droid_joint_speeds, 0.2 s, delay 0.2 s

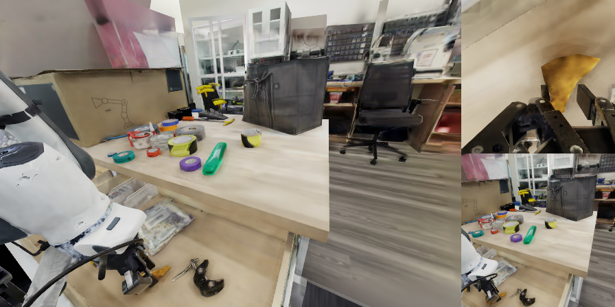R joints -48 33 13 -142 32 190 -39, 372 -313 -123, 19 -12 -98, 53 85 0, 37. Camera 269 -600 281, 79 42 -44, 43 -90 -7

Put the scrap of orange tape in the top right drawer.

[-0.01, 0.00, 0.01, -0.01, 0.00, 0.01, 0.00, 0.28]
